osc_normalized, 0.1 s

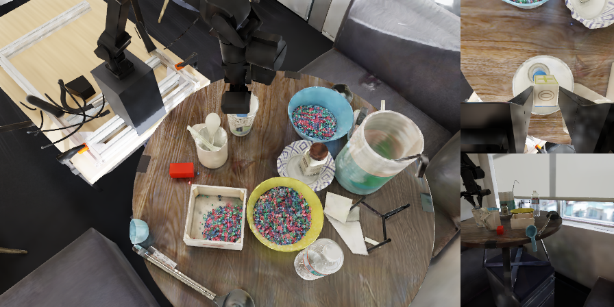R 419 88 130, 13 4 -99, 58 -81 5, 25. Camera 703 -281 744, -30 34 -89, 75 66 1

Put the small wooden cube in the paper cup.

[0.000, -0.003, -0.017, -0.011, 0.024, 0.000, 1.00]
